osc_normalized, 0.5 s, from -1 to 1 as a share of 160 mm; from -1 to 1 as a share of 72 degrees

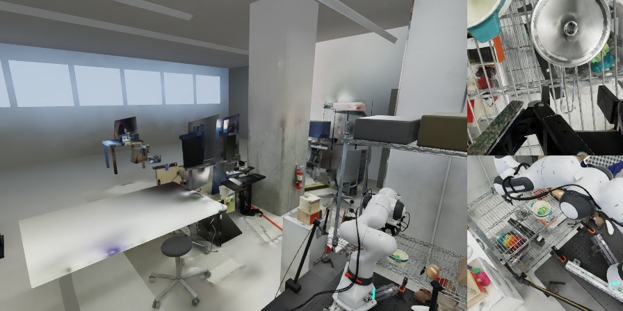R 760 124 53, -3 0 -100, 8 100 -1, 50. Camera -1171 -425 1085, 59 77 -24, 79 -61 0

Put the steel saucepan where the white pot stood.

[0.002, -0.003, -0.211, 0.003, -0.003, 0.000, -0.19]
